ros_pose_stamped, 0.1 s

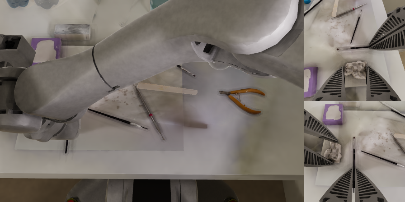R 434 188 23, 36 0 -93, 1 -100 0, 3. L 499 261 22, -3 -37 -93, -100 7 1, 67. Camera 12 -2 792, 55 1 -84, 1 -100 0
right_pose: {position: {x: 0.4337, y: 0.1882, z: 0.0226}, orientation: {x: -0.983, y: -0.004, z: -0.185, w: 0.002}}
right_gripper: {position: 0.0031}
left_pose: {position: {x: 0.4993, y: 0.2606, z: 0.0220}, orientation: {x: 0.670, y: -0.718, z: 0.125, w: 0.139}}
left_gripper: {position: 0.0669}

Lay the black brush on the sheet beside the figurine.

right_pose: {position: {x: 0.4341, y: 0.1879, z: 0.0212}, orientation: {x: -0.982, y: -0.001, z: -0.187, w: 0.002}}
right_gripper: {position: 0.0000}
left_pose: {position: {x: 0.5014, y: 0.2586, z: 0.0229}, orientation: {x: 0.669, y: -0.719, z: 0.128, w: 0.139}}
left_gripper: {position: 0.0559}
